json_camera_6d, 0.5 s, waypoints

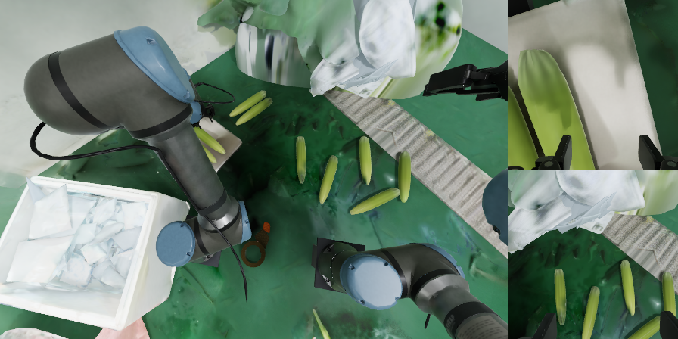R 373 -145 363, 12 -19 97, 99 13 -10, 88. L -245 -231 968, 8 29 95, 83 -55 10, 61. Camera 1003, -8 -30 -95
{"right": {"position": [0.373, -0.145, 0.363], "rotation": [0.104, -0.973, -0.208, 0.987, 0.127, -0.100], "gripper": 0.088}, "left": {"position": [-0.245, -0.231, 0.968], "rotation": [-0.554, -0.782, 0.284, 0.829, -0.550, 0.102], "gripper": 0.061}}

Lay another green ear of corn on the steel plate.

{"right": {"position": [0.373, -0.145, 0.363], "rotation": [0.104, -0.973, -0.208, 0.987, 0.127, -0.100], "gripper": 0.088}, "left": {"position": [-0.157, -0.303, 1.023], "rotation": [0.085, -0.953, 0.291, 0.993, 0.058, -0.100], "gripper": 0.060}}
